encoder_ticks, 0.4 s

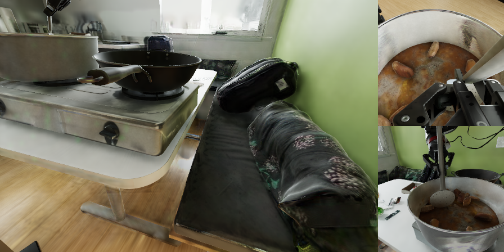R joints 6 45 28 -59 21 76 60, 515 389 347, -66 37 -66, 50 87 -1, 21. Camera 259 -478 287, 71 50 -50, 60 -80 5
2112,2563,2369,1377,2288,2914,2736,21

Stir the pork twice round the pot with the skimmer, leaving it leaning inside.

2033,2496,2361,1277,2275,2905,2652,0
